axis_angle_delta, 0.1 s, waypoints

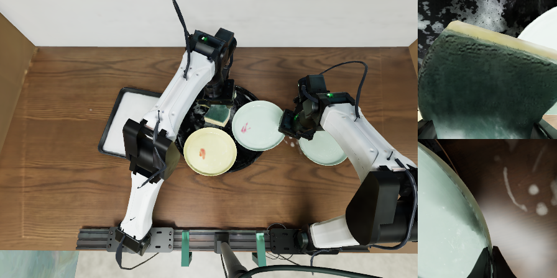R 335 -209 97, 11 9 -99, -32 -94 -12, 3. L 394 9 164, -6 -20 -98, -12 -97 20, 54. Camera 64 37 789, 33 1 -94, 1 -100 -1

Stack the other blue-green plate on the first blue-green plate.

right position: 3.0 9.2 3.3; rotation: 0.35 0.38 0.86 6.8; gripper: 0.0
left position: -0.3 -0.2 0.0; rotation: -0.04 -0.20 -0.98 16.0; gripper: 1.3
